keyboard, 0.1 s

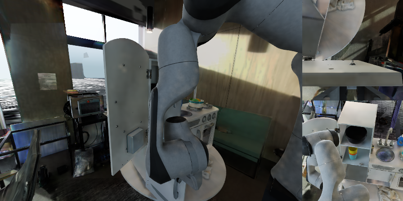R 118 432 400, 10 99 10, 69 0 -73, 12. Camera 755, 1 23 97, 100 -2 0

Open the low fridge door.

> a1 r14 s1 z17
